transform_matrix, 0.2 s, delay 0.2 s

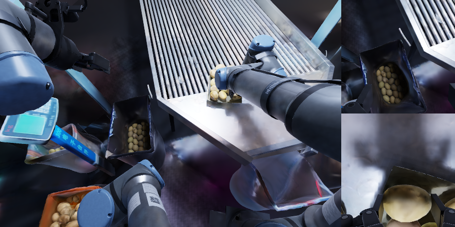R 595 -213 63, -1 0 -100, -39 92 0, 57. L 370 306 418, 46 -2 -89, -1 -100 2, 87. Camera 67 -1 755, 47 14 -87, 16 -98 -7
right matrix: -0.922 -0.388 -0.005 0.595 -0.388 0.922 -0.002 -0.213 0.006 0.001 -1.000 0.063; gripper: 0.057
left matrix: 0.887 -0.005 0.462 0.370 0.005 -1.000 -0.021 0.306 0.462 0.021 -0.887 0.418; gripper: 0.087

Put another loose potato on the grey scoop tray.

right matrix: -0.921 -0.389 -0.007 0.595 -0.389 0.921 -0.002 -0.213 0.007 0.001 -1.000 0.063; gripper: 0.070
left gripper: 0.088
